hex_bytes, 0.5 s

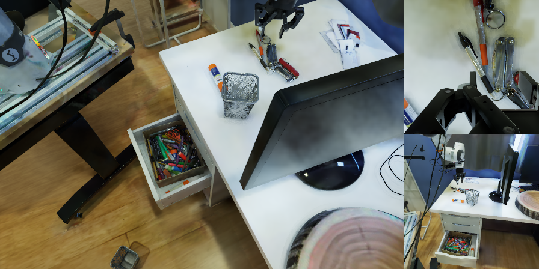R 218 571 656, -2 100 4, 100 3 -9, 55. Camera 666, 0 89 46, 100 0 0

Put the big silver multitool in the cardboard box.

86A88580A8037F98135F6
